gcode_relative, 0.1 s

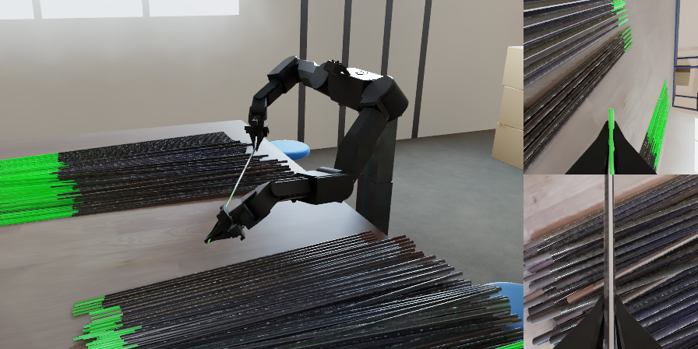R 281 -335 141, 24 44 -86, 88 -47 1, 9. L 684 416 137, 82 -14 -56, 51 -28 81, 3. Camera 987 1688 805, -32 -88 -34, -94 34 0

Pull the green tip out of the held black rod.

T1 G91 G1 X-0.1 Y-0.4 Z-0.3 A0.0 B0.0 C0.0 S0.0
T2 G91 G1 X0.0 Y0.1 Z-0.3 A0.1 B0.1 C0.0 S37.5
